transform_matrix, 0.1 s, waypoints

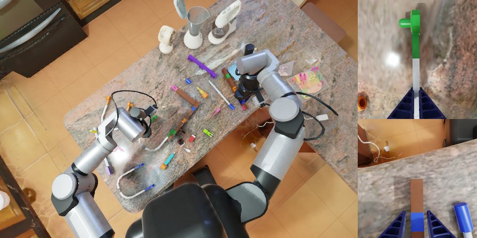R 303 -498 30, -42 -1 -91, -1 100 0, 27. L 394 24 48, 5 -10 -99, -90 -43 0, 8. Camera 223 -84 960, 15 -7 -99, -43 -90 0
right matrix: -0.906 -0.011 -0.423 0.303 -0.009 1.000 -0.007 -0.498 0.423 -0.003 -0.906 0.030; gripper: 0.027
left matrix: 0.425 -0.903 0.054 0.394 -0.898 -0.429 -0.102 0.024 0.115 -0.005 -0.993 0.048; gripper: 0.008

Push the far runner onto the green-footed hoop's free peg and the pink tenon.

right matrix: -0.907 -0.021 -0.420 0.301 -0.022 1.000 -0.001 -0.498 0.420 0.008 -0.907 0.027; gripper: 0.028
left matrix: 0.423 -0.905 0.053 0.394 -0.899 -0.426 -0.103 0.023 0.116 -0.003 -0.993 0.048; gripper: 0.000
